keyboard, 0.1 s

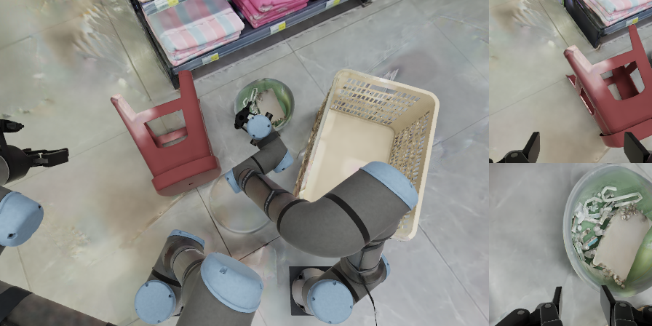R 75 1063 468, 10 92 37, 49 -37 79, 43. L -484 650 226, -1 87 50, 100 1 0, 87. Camera 1271, 0 96 29, 100 0 0

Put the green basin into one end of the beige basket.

R> a4 f5 w2 i1 q1 l1 x1
